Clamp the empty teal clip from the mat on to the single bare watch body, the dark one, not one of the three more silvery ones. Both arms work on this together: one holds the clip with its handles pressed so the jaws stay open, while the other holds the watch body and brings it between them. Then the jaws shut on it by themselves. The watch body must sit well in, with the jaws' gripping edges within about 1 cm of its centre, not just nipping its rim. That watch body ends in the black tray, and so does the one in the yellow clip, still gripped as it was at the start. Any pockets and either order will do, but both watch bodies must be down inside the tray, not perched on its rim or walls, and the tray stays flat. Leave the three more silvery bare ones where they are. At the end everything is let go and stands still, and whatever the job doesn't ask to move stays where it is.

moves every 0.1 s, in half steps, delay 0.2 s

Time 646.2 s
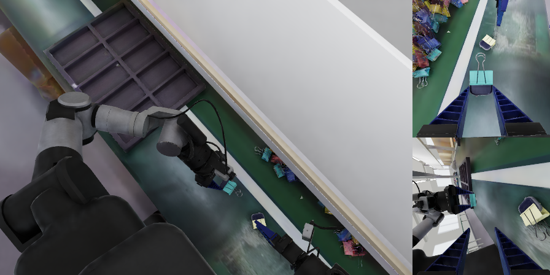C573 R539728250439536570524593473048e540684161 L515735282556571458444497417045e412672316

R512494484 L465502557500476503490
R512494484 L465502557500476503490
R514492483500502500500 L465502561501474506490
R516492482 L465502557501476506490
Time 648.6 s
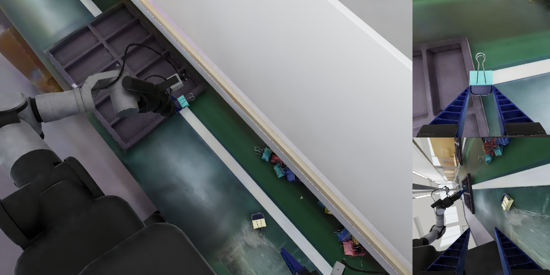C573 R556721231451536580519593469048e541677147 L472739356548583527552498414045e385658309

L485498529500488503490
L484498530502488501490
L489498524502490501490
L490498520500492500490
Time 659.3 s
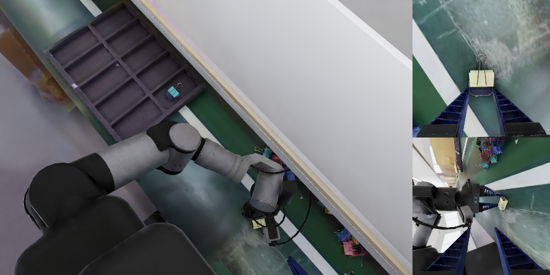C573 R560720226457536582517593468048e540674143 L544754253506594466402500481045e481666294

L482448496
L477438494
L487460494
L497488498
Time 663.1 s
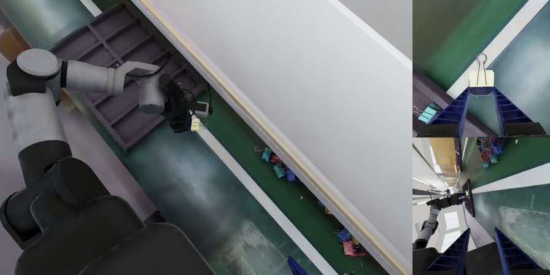C573 R560720226457536582517593468048e540674143 L483739337535594497493500400045e405641327

L457498561502474501490
L457500558502474501490
L456500559500474500490
L457498561500474500490
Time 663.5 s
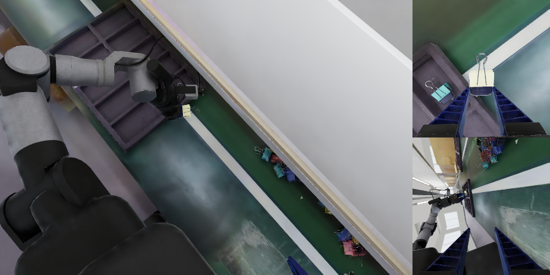C573 R560720226457536582517593468048e540674143 L475739349534594504512500401045e401637326

L457498561502474501490
L457498561500474500490
L457500561500474500490e489506494
L456498562502474501490e491508495
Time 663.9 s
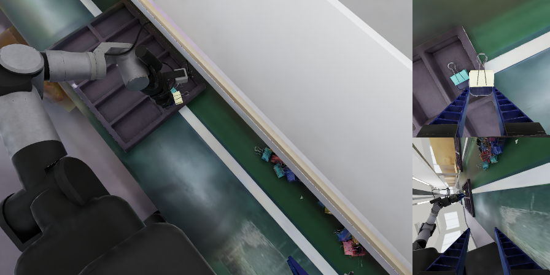C573 R560720226457536582517593468048e540674143 L467738361533594510530499405045e399635325

L457500558500474500490
L456500559500474500490
L457500558500474500490
L457502558500474500490
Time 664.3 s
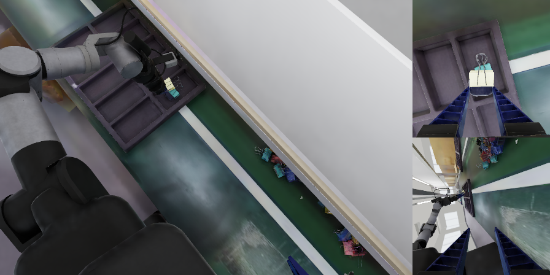C573 R560720226457536582517593468048e540674143 L458738374530594516548500412045e398636325

L457506561500472500490
L461506559500474500490
L475532541500484500490
L486558524502492501490
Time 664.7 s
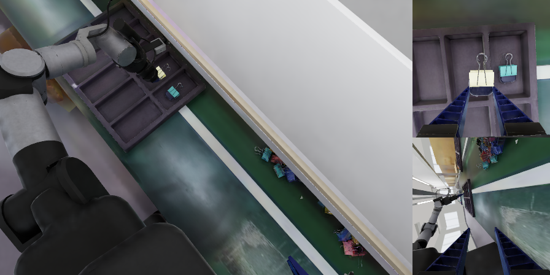C573 R560720226457536582517593468048e540674143 L449739385527594521564499423045e400639325

L491550508
L495536503
L500536503
L500534500
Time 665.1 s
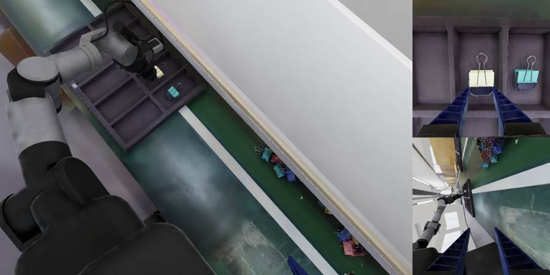C573 R560720226457536582517593468048e540674143 L446747390525594523568500427045e403647325

L499522502
L499510502500500500514
L500504500500500500511
L500500500500500500508
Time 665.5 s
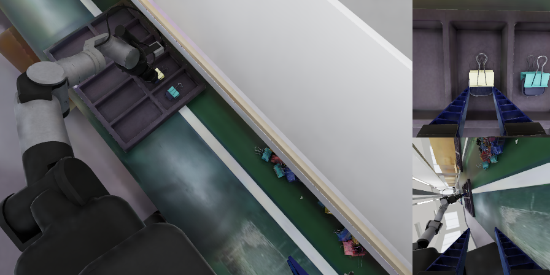C573 R560720226457536582517593468048e540674143 L446753390525594523568500427045e405651325

hold
hold
hold
L497474495
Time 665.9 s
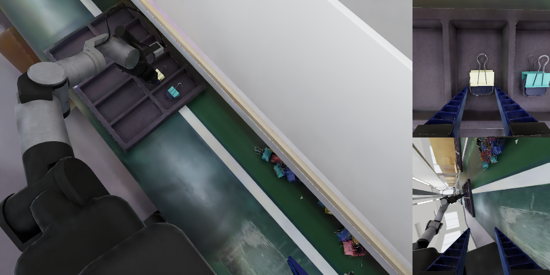C573 R560720226457536582517593468048e540674143 L446753390525594523568500427055e405650325

L492448491
L484422488
L484408482
L490442490e473456492
L497488495e489496494
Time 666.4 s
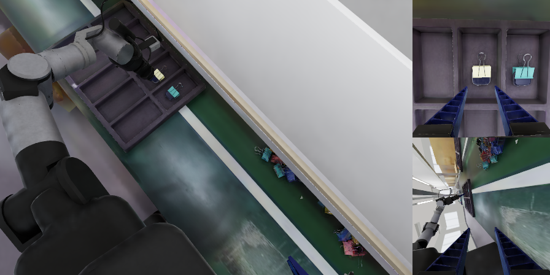C573 R560720226457536582517593468048e540674143 L444740389525594523568500427055e400642325

L498506493
hold
hold
hold
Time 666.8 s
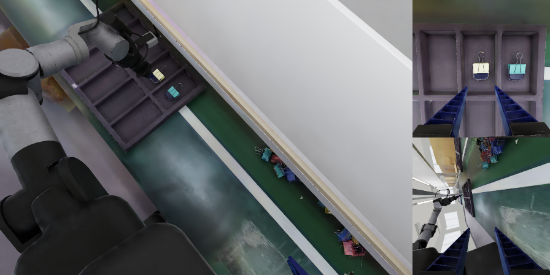C573 R560720226457536582517593468048e540674143 L444736387525594523568500426055e397637324

hold
hold
hold
hold
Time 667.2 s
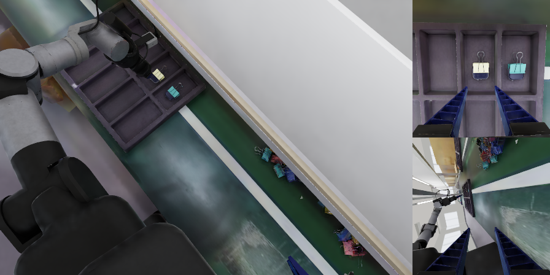C573 R560720226457536582517593468048e540674143 L443736387525594523568500426055e397637324

hold
hold
hold
hold
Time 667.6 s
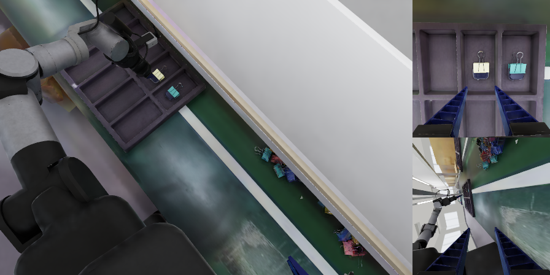C573 R560720226457536582517593468048e540674143 L443736387525594523568500426055e397637324

hold
hold
hold
hold
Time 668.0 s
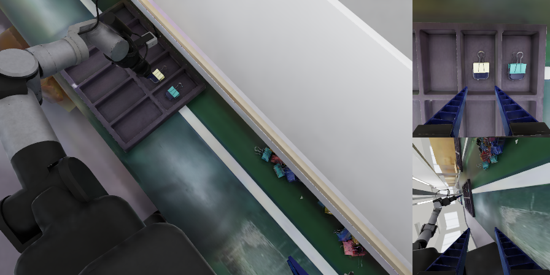C573 R560720226457536582517593468048e540674143 L443736387525594523568500426055e397637324

done
